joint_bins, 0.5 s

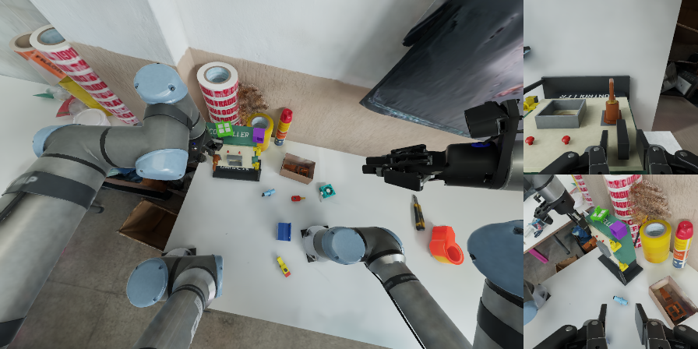R joints -98 -36 -116 -94 129 -32, 183 -293 454, 41 58 -70, 61 -75 -26, 34. L joints -98 -73 -117 -70 89 185, 389 115 256, 17 -4 -98, 22 98 0, 34. Camera 69 6 762, 37 -13 -92, -15 -99 7

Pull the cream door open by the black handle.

128 128 128 128 128 128 99 128 129 128 128 128 125 1
